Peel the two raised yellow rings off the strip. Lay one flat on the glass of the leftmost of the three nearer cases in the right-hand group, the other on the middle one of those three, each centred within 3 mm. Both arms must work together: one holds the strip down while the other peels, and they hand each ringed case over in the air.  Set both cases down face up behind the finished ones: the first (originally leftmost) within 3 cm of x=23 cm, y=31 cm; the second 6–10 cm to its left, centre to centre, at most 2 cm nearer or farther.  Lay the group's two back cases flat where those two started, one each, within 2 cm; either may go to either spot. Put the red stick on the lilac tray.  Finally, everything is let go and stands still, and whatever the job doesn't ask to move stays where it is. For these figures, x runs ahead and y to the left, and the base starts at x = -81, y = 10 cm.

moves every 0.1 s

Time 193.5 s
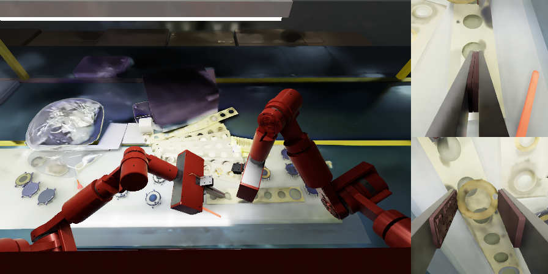C550 R533647320500600501540500592039e579612296 L514652316572570499498500400000e411625279 E500550

R526500518500530500500e515502502
R531500520500534501500e518502501
R536500521500537500500e520502501
R540499521500539500500e520501501
R541499520500540500500e521501501
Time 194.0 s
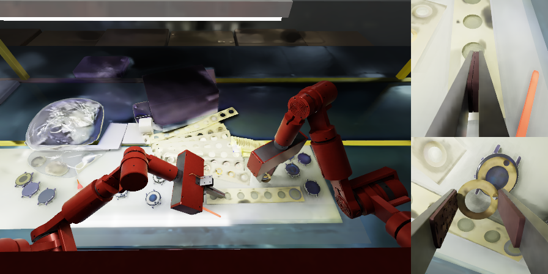C550 R551647332499600501590500544039e589613297 L514652316572570499498500400000e411625279 E500550

R542499518499540500500e521500501
R542499516500538500500e520500500
R540499513500535500500e519500499
R535498510500530500500e516499499
R529498508500525500500e513499500
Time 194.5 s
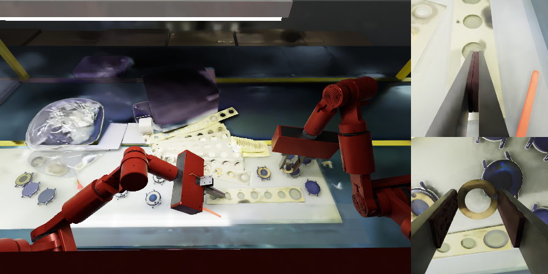C550 R572646340499600501598501480039e598613297 L514652316572570499498500400000e411625279 E500550

R522499505500519499500e510499500
R513499503500511499500e506499500
R505500501500504500500e502500500
hold
hold
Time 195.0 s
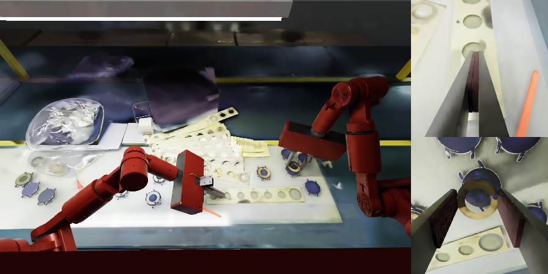C550 R576646341500600500594500467039e601613297 L514652316572570499498500400000e411625279 E500550

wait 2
R500501500 L501498500500500500505
R501503501 L502495500
R501503501 L502496500
R501503501 L501495500
R501504501 L501493500
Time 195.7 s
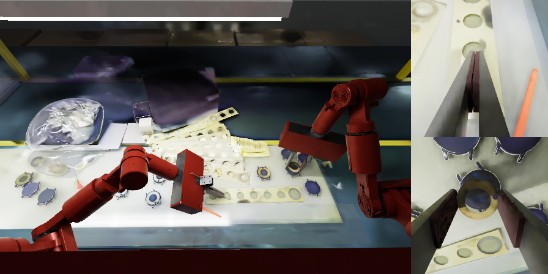C550 R577647341500600500594500466039e601613296 L514651316571571499499500400000e411625280 E500550

R501503500 L501495500
R501502500 L501495500500500500540
L501494500500500500540
R500501500 L501494500500500499540
R500502500 L501494500500500499530
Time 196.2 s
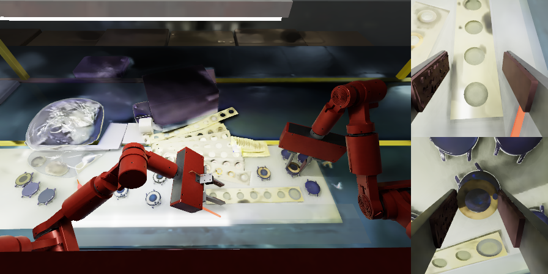C550 R577648341500600500594500466039e602614296 L514649316571571499499500400057e412624281 E500550

L501494500500500500514
R500501500 L501494500
R500502500 L501494500
R501502500 L501495499
R501502501 L501497500
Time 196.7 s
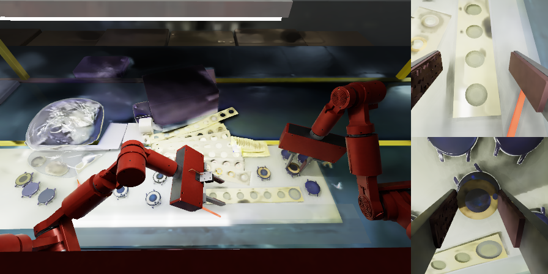C550 R577649341500600500594500466039e602614295 L514646316571571499499500400066e412624282 E500550

R501504501
R501503501
hold
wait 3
R500501500
R500503500
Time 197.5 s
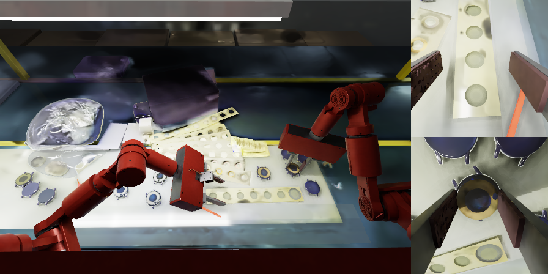C550 R578650342500600500594500466039e602615295 L514646316571571499499500400066e412623282 E500550

R500503500
R500503500
hold
hold
hold
hold
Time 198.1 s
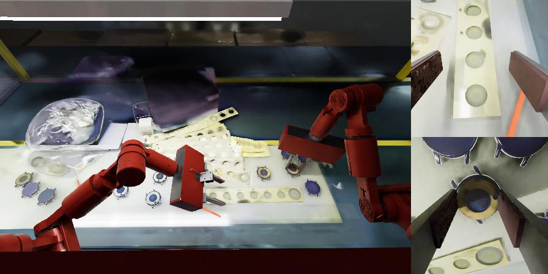C550 R578651342500600500594500466039e602615294 L514646316571571499499500400066e412623282 E500550

R500500500500500500523
R500500500500500500523
R500500500500500500509
hold
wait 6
R501502500
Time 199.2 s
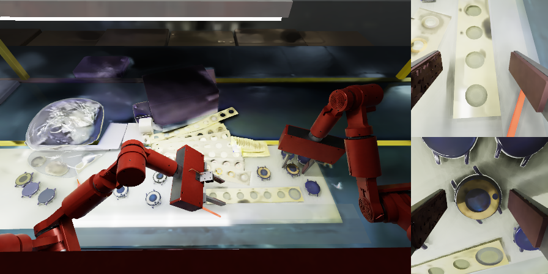C550 R578651342500600500594500466062e602615294 L514646316571571499499500400066e412623282 E500550

R501504499
R500504499
R500504499
R500503500
hold
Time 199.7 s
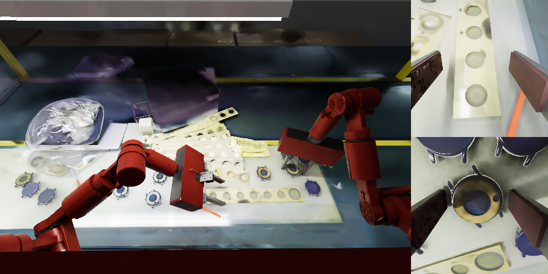C550 R578653341500600500594500466062e602616293 L514646316571571499499500400066e412623282 E500550

R500499500499500500495
R500499500499500500495
R500500500500500500490
R500500500500500500490
R500499500500500500490
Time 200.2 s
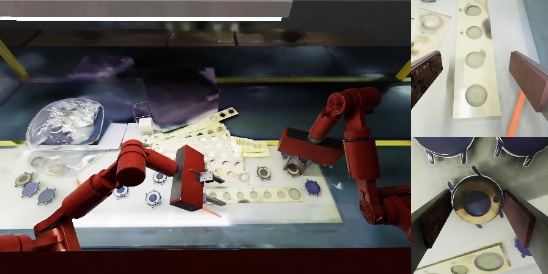C550 R578654341500600500594500466049e602616293 L514646316571571499499500400066e412623282 E500550

R500500500500500500490
R500500500500500500490
R500499500500500500495
R500500500500500500495
R500493500500500500495
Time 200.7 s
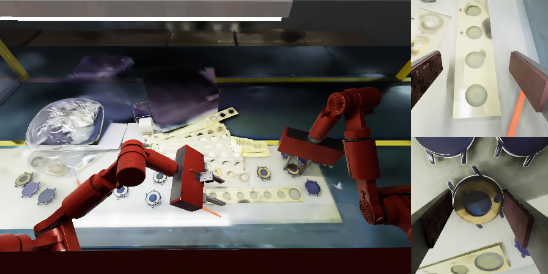C550 R578653341500600500594500466048e602616294 L514646316571571499499500400066e412623282 E500550

R500487500500500500505
R500485500
R500485500
R500491501
R500497500
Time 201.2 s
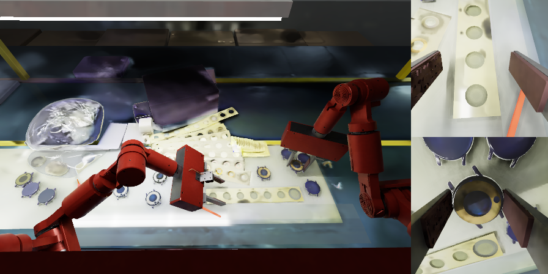C550 R579647341501600500594499466048e602613296 L514646316571571499499500400066e412623282 E500550

hold
hold
hold
L502500500500501499500e499499501
L509499502499503496500e497496506
L516498506499505493500e495491513
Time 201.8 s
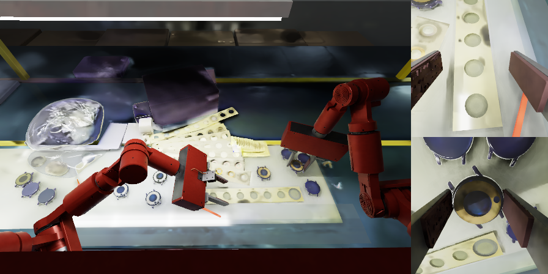C550 R579647341501600500594499466048e602613296 L517646316574567496495500400066e411622284 E500550

L520495512499506490500e493487518
L521492522498503487500e493484520
L518489534498499486500e492483521
L512487542499495487500e492482520
L506487545500492489500e493484517
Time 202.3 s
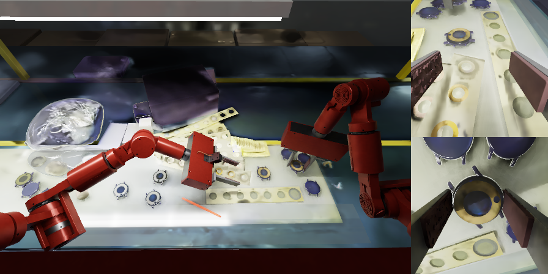C550 R579647341501600500594499466048e602613296 L526641333588548496495500400066e408614294 E500550

L502489541500492491500e495487513
L500492527500495495500e498491508
L500497511e500496504
hold
hold
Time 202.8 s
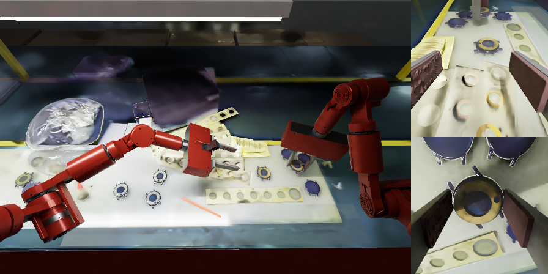C550 R579647341501600500594499466048e601613297 L526639342591542501501500400066e406611297 E500550

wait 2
R493500502500497501500e496499501
R475499506500489502500e483496506
R454497508499479502500e468491510
R438494508500471501500e457486512
R430491506501468501500e452483511
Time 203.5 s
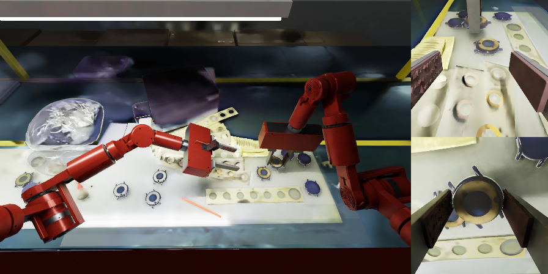C550 R557646344498600499600502501048e588609300 L526639342591542501501500400066e406611297 E500550

R430490502501467500500e451481508
R437490498501469499500e455481504
R451491496501475499500e465484501
R470494497501485499500e478490500
R489498499501495499500e492496500
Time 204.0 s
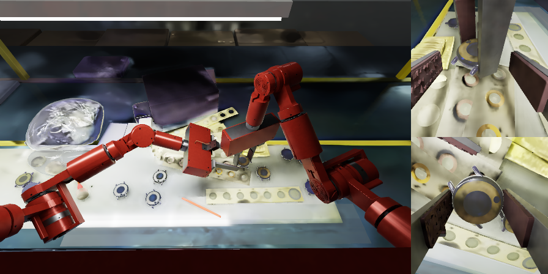C550 R531642342500600500590500544048e569601301 L526639342591542501501500400066e406611297 E500550

hold
hold
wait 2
L502500499
L505500499
L505500500
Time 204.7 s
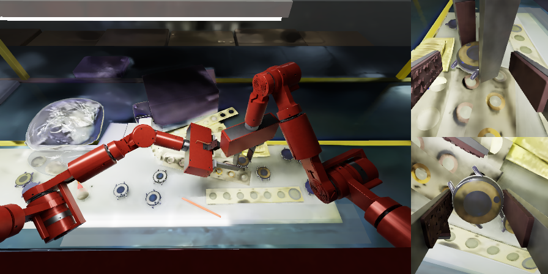C550 R531642342500600500590500544048e569601301 L527638342591542501502500400066e407611297 E500550

L505500500
L505501500
L505500500e508503496
L504500499e507504496
L504500499
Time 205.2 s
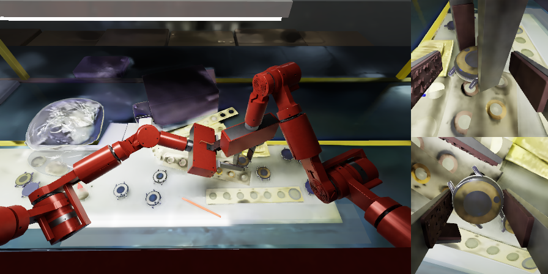C550 R531642342500600500590500544048e569601301 L530639342591542501501500400066e410611296 E500550

L504500500
L504500500
L503501500
L504501499
L505500499
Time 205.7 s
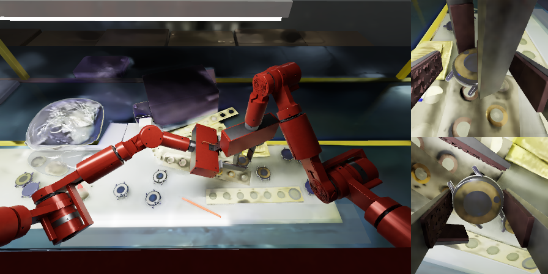C550 R531642342500600500590500544048e569601301 L532639342591542501502500400066e412611296 E500550

L505500500
L504500500
hold
hold
L500500500500500500495
